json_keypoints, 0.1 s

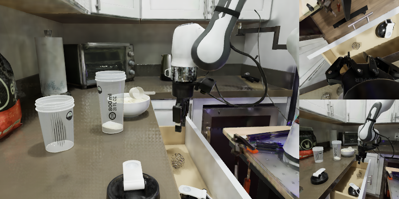R 373 -143 -16, 2 -1 -100, 44 90 0, 55. Camera 525 563 270, -6 -97 -25, -100 6 0
{"arm": {"points": [370.9, -141.7, 103.5, 356.8, -176.9, -16.3, 389.5, -109.6, -16.6]}}

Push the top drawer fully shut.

{"arm": {"points": [336.5, -165.0, 109.2, 330.8, -196.5, -9.9, 348.3, -142.3, -11.5]}}
